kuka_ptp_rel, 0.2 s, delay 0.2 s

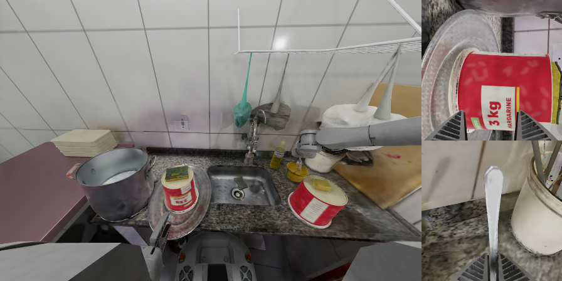R joints 46 -70 -150 -105 122 1 -56, 469 -542 284, 53 -50 -68, -49 -84 23, 8. L joints 143 48 28 -139 -109 -48 -28, 108 203 249, 95 -4 -30, 30 -2 95, 55. Base. Camera -111 26 774, 84 0 -54, 0 -100 -1

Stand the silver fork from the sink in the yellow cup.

R: PTP_REL {A1 -3.54, A2 1.07, A3 0.00, A4 0.39, A5 -1.17, A6 4.07, A7 0.18}
R: GRIP(0.0)
L: GRIP(56.1)
